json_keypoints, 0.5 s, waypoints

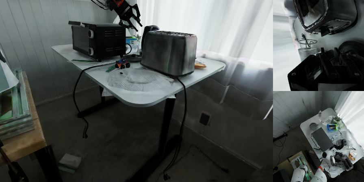R 634 -30 199, 60 -39 -70, -65 27 -71, 29. Camera 114 -646 243, 57 67 -48, 77 -63 3
{"arm": {"points": [561.9, 16.4, 283.3, 649.8, -36.9, 216.7, 617.7, -23.5, 181.9]}}

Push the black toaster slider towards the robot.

{"arm": {"points": [579.1, 17.5, 257.8, 655.3, -38.8, 180.0, 613.9, -34.7, 152.5]}}
